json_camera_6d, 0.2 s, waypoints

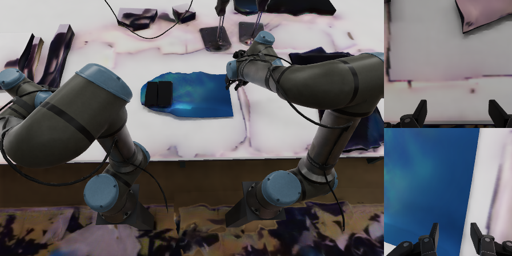R 209 -211 1144, -31 51 80, 94 2 35, 50. L -598 -8 971, -2 49 87, 100 0 2, 88. Camera 970, 2 -49 -87
{"right": {"position": [0.209, -0.211, 1.144], "rotation": [-0.167, -0.860, 0.482, 0.936, 0.015, 0.352], "gripper": 0.050}, "left": {"position": [-0.598, -0.008, 0.971], "rotation": [-0.014, -0.874, 0.486, 1.000, -0.003, 0.023], "gripper": 0.088}}

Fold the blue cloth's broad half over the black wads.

{"right": {"position": [0.209, -0.210, 1.145], "rotation": [-0.167, -0.861, 0.480, 0.934, 0.018, 0.356], "gripper": 0.050}, "left": {"position": [-0.598, -0.008, 0.971], "rotation": [-0.014, -0.873, 0.487, 1.000, -0.004, 0.023], "gripper": 0.087}}
